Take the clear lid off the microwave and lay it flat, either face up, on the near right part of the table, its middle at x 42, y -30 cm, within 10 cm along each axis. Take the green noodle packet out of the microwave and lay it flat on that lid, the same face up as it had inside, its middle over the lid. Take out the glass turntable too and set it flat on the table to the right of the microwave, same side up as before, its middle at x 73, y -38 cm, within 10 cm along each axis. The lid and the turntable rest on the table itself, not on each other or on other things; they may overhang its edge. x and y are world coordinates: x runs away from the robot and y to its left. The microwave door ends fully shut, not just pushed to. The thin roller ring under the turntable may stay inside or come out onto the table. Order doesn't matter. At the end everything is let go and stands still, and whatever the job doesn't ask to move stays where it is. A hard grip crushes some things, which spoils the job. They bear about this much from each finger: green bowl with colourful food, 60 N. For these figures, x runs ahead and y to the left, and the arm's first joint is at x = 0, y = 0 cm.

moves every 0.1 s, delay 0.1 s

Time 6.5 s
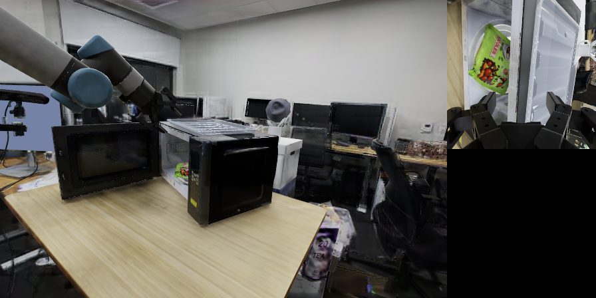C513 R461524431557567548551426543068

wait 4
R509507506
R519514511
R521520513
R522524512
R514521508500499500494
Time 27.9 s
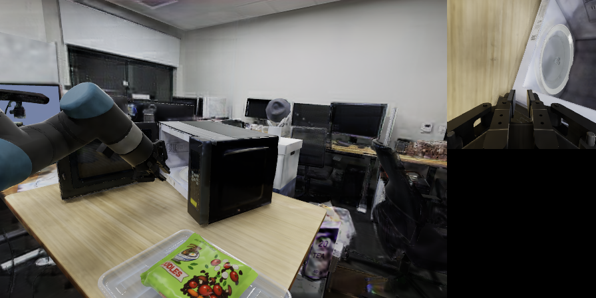C513 R463558400533571562535430562017

R532538585494504502500
R530534571494503502500
R526529559495503502500
R518520541497502501500
R512512526
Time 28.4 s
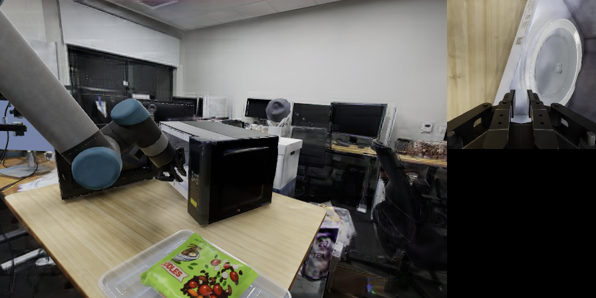C513 R471569423533576556540435565017

R507505514
R504501507
R503499504
R502498502
R501498501
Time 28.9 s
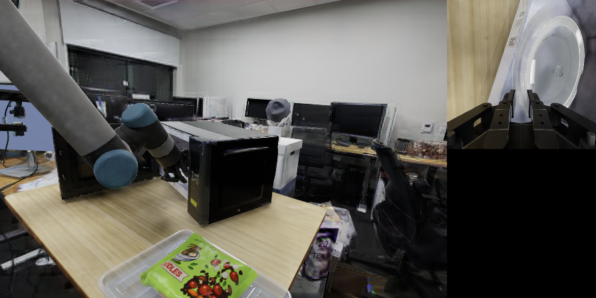C513 R473571428533577555540436565017

hold
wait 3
R506505505498500501500
R511510511496500502500
R515515516494500503500
R517519519494500504500
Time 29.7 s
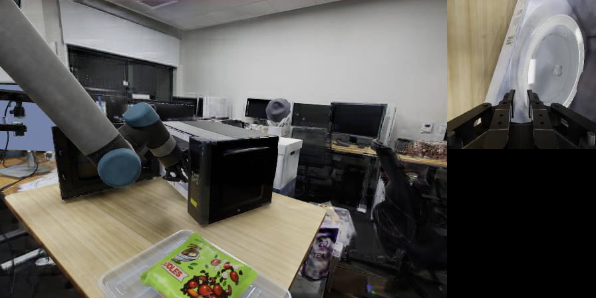C513 R474572430533577554541437566017

R515519518495500503500
R511519516496500502500
R508517514
R506515512
R505513511
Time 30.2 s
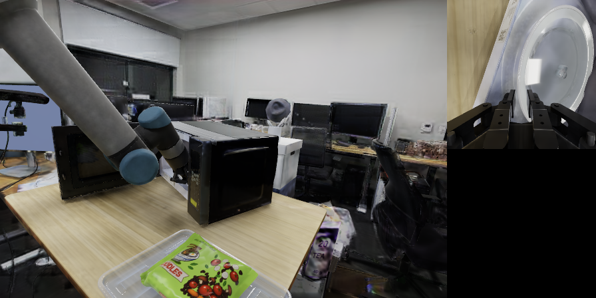C513 R479577435531581550542441569017

R505512511
R504509508
R503506506
R501505503500500501483
R500504501500500501483
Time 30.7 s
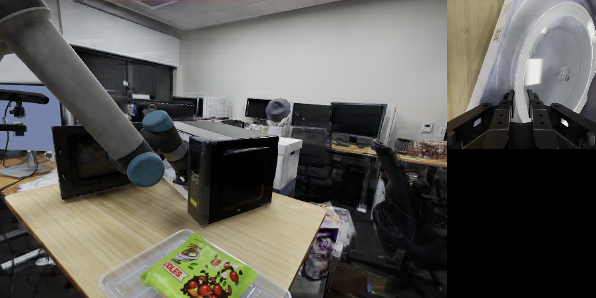C513 R480579437531581550542441569017

R500503500500500501483
R499503500
R500500500500500500489
R500500500500500500489
R500500500500500500489
hold
R499496498502500499490
R497493497504500498490
R496489495505500497490
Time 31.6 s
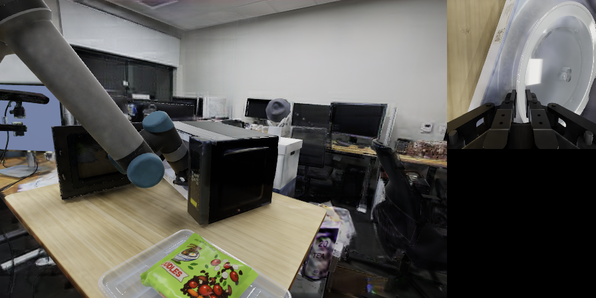C513 R479579437531581550542441569011

R495487494507500496490
R496489494505500497490
R497492496504500498490
R498495497
R499497498
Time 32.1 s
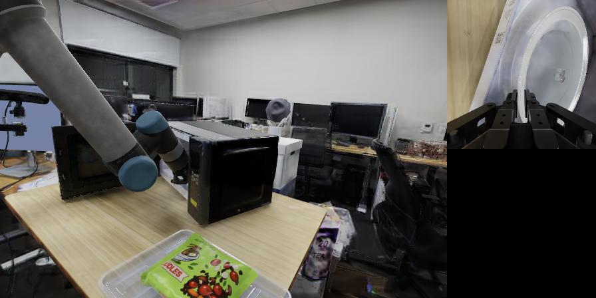C513 R478577436533577554540436566009

R500498498
R500498499
R500498499
hold
hold
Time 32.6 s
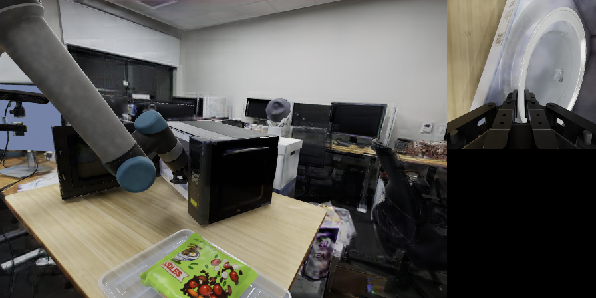C513 R478576436533577555540436565009

hold
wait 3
R492496500505504497491
R483491501510508493491
R470490499514513490491
R460490497516517488491
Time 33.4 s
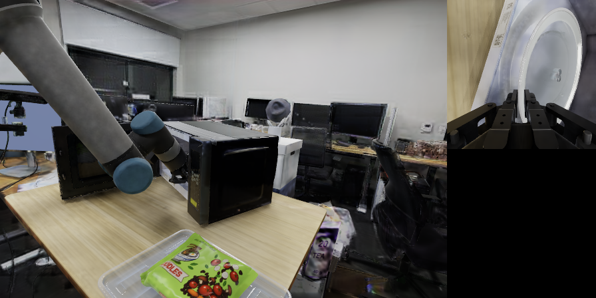C513 R477575435537574556540433562008

R452494494515520489492
R447497492513521490492
R449501491510521492492
R452503490507520494492
R464504493504515496492
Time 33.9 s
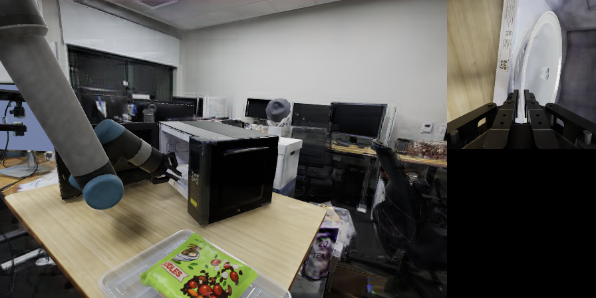C513 R462573433558560556543420542008

R476504495502510498492
R486503497501505499492
R492503499
R496503500
R497503500
